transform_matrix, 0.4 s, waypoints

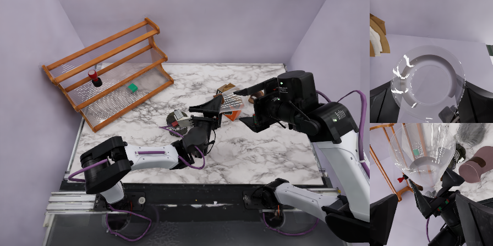R 241 -148 336, 68 31 -67, -61 -27 -75, 89. L 289 -84 280, 97 -23 9, -4 21 98, 69. Camera -112 44 852, 49 -1 -87, -1 -100 0
right matrix: 0.412 -0.608 0.679 0.241 -0.911 -0.272 0.309 -0.148 -0.003 -0.746 -0.666 0.336; gripper: 0.089
left matrix: 0.249 -0.042 0.968 0.289 0.948 0.214 -0.234 -0.084 -0.197 0.976 0.093 0.280; gripper: 0.069

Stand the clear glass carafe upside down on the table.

right matrix: 0.445 -0.602 0.663 0.291 -0.895 -0.284 0.343 -0.123 -0.018 -0.746 -0.665 0.287; gripper: 0.090
left matrix: 0.250 -0.037 0.967 0.288 0.950 0.203 -0.238 -0.084 -0.188 0.978 0.086 0.277; gripper: 0.028
